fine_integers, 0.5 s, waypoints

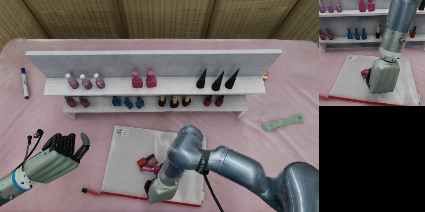R 299 -31 59, 62 -22 -75, -76 5 -65, 29, tips -29 94 115, -47 123 134, -43 80 86, -55 81 70, -70 83 57. L 369 191 256, 78 -34 -53, -4 -87 50, 25, tips 5 94 116, 22 120 139, 25 80 89, 38 82 73, 54 83 61. Camera 222 -27 857, 36 1 -93, 2 -100 0
29855,-3067,5931,-17503,19935,-8706,2880,-2885,9360,11529,-4719,12267,13384,-4338,8030,8568,-5505,8133,6997,-7022,8266,5750,36950,19079,25594,23812,2577,11504,2504,487,9427,11620,2192,12038,13929,2507,8048,8920,3845,8172,7259,5405,8274,6144

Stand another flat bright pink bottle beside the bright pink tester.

29401,2040,9211,-12066,18168,-7428,0,-2886,9359,11531,-4719,12265,13383,-4338,8030,8568,-5510,8132,7003,-7022,8266,5750,26184,14632,25798,23778,2733,11192,3232,475,9450,11573,2191,12014,13923,2507,8048,8920,3845,8172,7258,5402,8275,6140
